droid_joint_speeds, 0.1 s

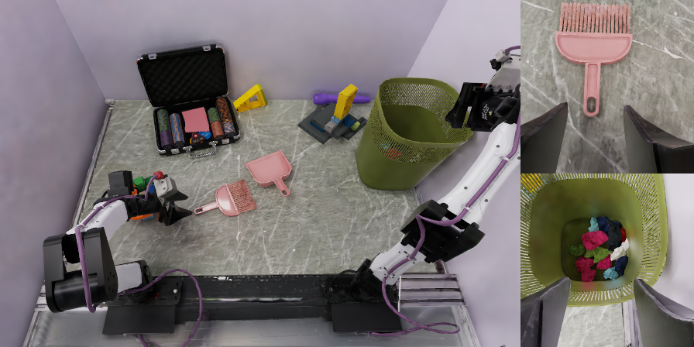R joints -42 94 119 -67 -31 -25, 332 -506 379, 82 -5 -57, -6 -100 0, 61. L joints 11 72 27 -20 67 62, 235 202 93, 34 -88 -34, -93 -37 2, 52. Camera -180 9 947, 52 -3 -85, -2 -100 3

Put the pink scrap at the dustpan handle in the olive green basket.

[-0.01, 0.02, 0.04, -0.03, -0.02, -0.02, 0.31, 0.00, 0.00, 0.00, 0.00, 0.00, 0.00, 0.40]
